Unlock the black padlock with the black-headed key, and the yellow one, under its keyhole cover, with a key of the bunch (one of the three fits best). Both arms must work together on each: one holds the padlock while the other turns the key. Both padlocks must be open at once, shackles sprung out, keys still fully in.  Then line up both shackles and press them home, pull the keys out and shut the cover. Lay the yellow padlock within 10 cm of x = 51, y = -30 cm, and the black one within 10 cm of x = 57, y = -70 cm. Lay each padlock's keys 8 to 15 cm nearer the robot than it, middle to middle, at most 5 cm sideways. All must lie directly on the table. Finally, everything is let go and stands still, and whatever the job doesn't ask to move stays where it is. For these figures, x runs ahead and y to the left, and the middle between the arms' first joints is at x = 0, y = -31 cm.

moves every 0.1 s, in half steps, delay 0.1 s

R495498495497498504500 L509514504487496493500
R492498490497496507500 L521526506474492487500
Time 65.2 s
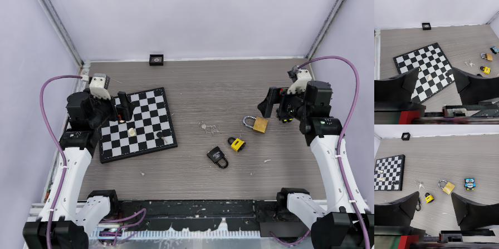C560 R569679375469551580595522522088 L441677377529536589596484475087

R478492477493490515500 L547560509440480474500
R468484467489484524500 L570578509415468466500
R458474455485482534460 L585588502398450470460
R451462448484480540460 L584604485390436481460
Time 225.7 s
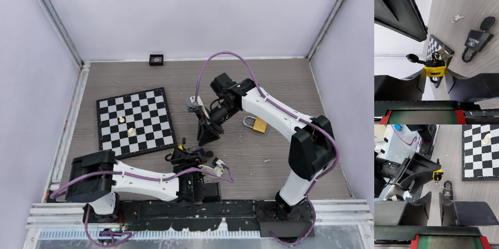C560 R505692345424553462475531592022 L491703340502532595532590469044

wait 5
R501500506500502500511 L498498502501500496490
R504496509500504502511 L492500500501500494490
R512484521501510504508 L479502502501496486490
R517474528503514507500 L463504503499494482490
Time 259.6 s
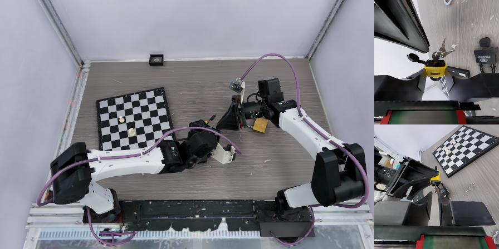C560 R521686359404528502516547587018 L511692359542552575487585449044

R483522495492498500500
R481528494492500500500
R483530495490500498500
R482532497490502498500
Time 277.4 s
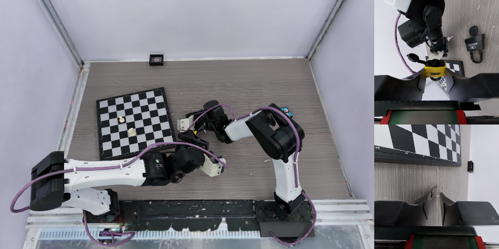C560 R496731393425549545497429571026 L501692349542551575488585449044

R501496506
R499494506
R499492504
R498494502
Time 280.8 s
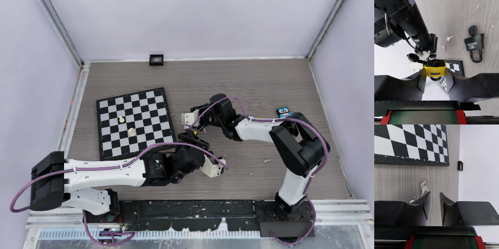C560 R501714389425546547499427569026 L501692349542551575487585449044

R511508494494502497500
R511506496
R509504496
R507502497
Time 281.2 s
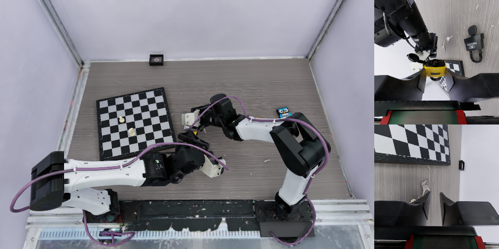C560 R502714389425548546498429570026 L501692349542552575486585449044

hold
hold
hold
hold
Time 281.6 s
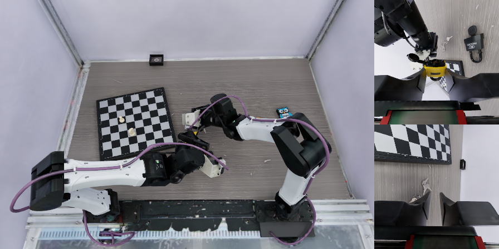C560 R502715389426549546498429571026 L501692349542551575486585449044

R497488504495500505500 L498490498502500500490
R493476507490500508500 L497482493506500503490
R488442512474500518500 L490462486511500506490
R480408521462502527500 L483442481517502509490
R478372518451502535482 L478424477520502512490
R481362503442502538482 L475412479522502512490
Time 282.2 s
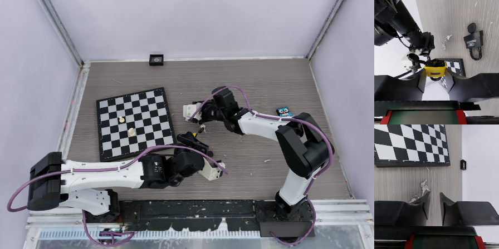C560 R502707391423547542504437578024 L500690346541551576483586452044

R491370470432500536487 L472412489524500515490
R496378446425496533500 L467418494523500517490
R505384422421496530500 L460430505523498519490
R512380407421494528500 L457434512523498519490
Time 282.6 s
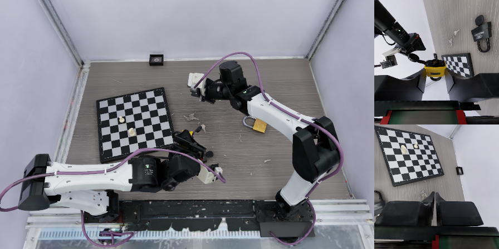C560 R501683391415541532515460590006 L497680343541546579478589460044

R520380384422494526500 L457438520521498516490
R525376368420494525500 L456440528519498516490
R528380353423494522500 L456448537517500516490
R529384345423492520500 L453456546517498516490
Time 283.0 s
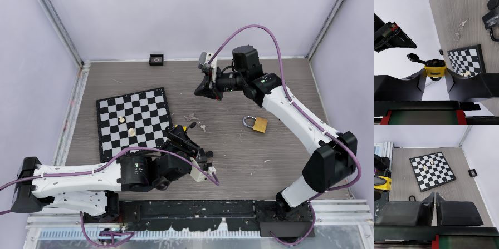C560 R505660373408535518517496598006 L491672346538541583472591468044

R514412364432492516500 L462468540513500515490
R495440389441494511500 L476480530510504512490
R468480433456496504500 L495494515506506509490
R447506466469496500500 L504502509503508507490
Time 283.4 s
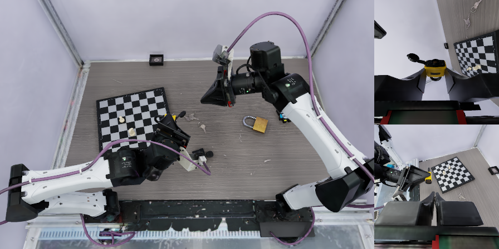C560 R508647357405530509515519597006 L484667351534538586469591473044

R448514486480498498500 L509502504501506504490
R458516506488502498500 L509500504
R472516519494504497500 L507498503
R479516523 L507498503
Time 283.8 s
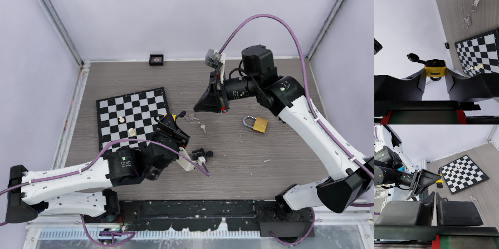C560 R503647351405530503512529595006 L484668352535538586466590474044

R482516521 L506498503
R482516519 L506500503
R482516519 L504500501
R484512517
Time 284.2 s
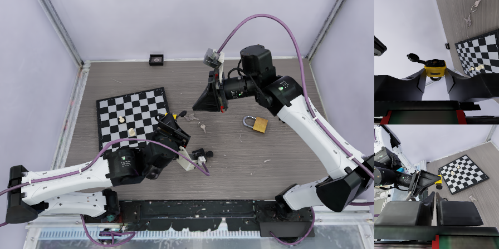C560 R502648352405530503513529595006 L485667352536538585466591474044

R490504510
R497492504
R500486500
R500486498
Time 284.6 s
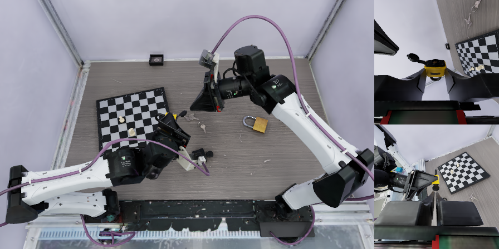C560 R500651354405532504514531594006 L485667352536537585466591475044

R500488498
R500494498
R501496496
hold
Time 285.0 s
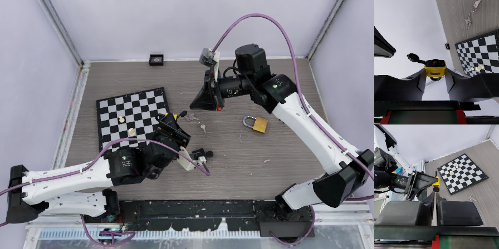C560 R500649354405531504514529595006 L485668352536538585466590474044

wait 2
R498498500
R491496502
R485496505
R478496510
R475502516
R474510518
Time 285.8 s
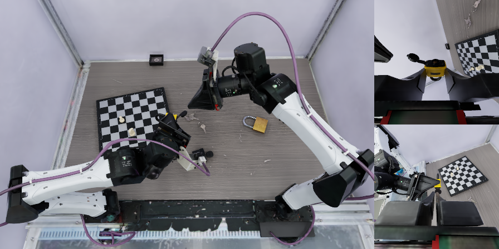C560 R498647354405530504512528595006 L485668352536538585466590474044

R479516516
R482518511
R482524509
R480532506
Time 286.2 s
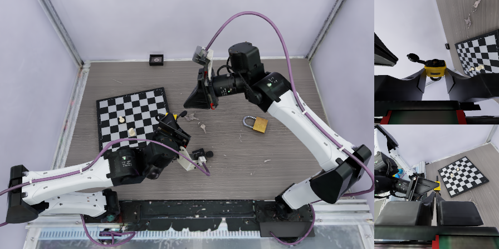C560 R495647354405530504513528595006 L485668352536538585466590474044

R483540505
R487552504494502497500
R498552502493502495500
R506546499494502497500
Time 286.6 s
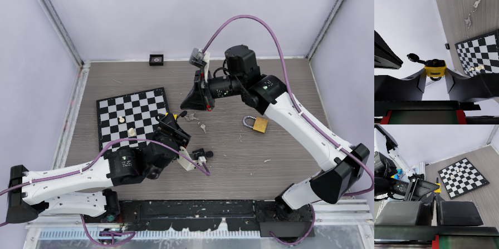C560 R493650354405530504512528595006 L485668352536538585466590474044

R515538497
R522534494498504502500
R523530494499504508500
R523530494500506512500
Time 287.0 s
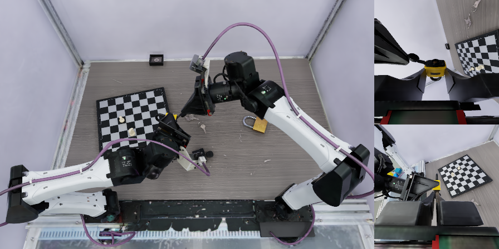C560 R494654353405530504512529595006 L485668352536538585466590474044

R521534496501506518500
R519534497499508524500
R508532500500508531500
R502526500500508533500
